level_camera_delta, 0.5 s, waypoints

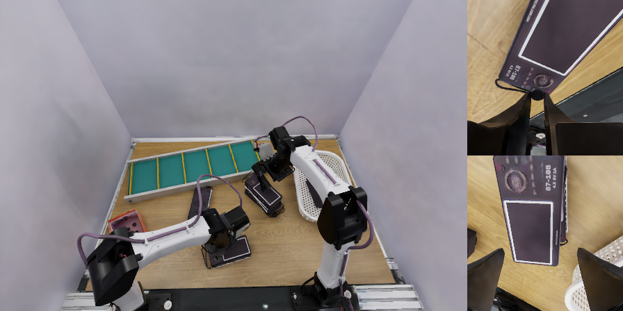R 142 744 450, -31 94 16, 77 15 62, 86. L -66 819 208, 7 100 7, 70 0 -71, 14. Camera 887, 0 78 62, 100 1 0

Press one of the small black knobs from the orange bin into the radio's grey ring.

R501501501500500500501 L505506499501500498486
